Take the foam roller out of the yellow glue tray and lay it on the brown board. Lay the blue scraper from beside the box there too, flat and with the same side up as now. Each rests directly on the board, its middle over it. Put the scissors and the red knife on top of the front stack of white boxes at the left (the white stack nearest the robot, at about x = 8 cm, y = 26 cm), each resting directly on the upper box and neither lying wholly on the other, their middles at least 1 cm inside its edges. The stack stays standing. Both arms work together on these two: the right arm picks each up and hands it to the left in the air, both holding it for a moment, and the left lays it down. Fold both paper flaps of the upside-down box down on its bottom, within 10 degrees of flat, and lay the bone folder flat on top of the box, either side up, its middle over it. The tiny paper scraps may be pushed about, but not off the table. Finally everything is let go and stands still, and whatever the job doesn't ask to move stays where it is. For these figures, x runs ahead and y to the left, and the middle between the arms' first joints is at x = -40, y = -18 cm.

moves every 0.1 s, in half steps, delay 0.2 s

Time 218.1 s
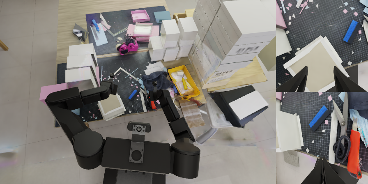C563 R518786385445581521583550522001e581762308 L453770390505595530598500483046e388704343

R500500500500500500504
hold
hold
R501510510499500490507
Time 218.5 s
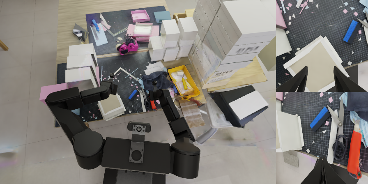C563 R518786386445581522583550523002e581761308 L453770390505595530598500483046e388704343

R498520518498500482507
R493528533497500472512
R486532542497500466510e483460570
R482536542497498464514e477454579
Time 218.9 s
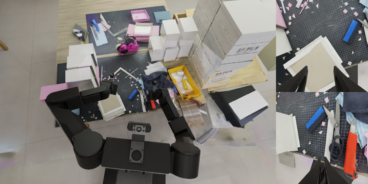C563 R518789389455586523589540523009e580759313 L453770390505595530598500483046e388704343

R492538543496498460510
R492548539496500462513
R487550531495500468509
R494540519494500476505
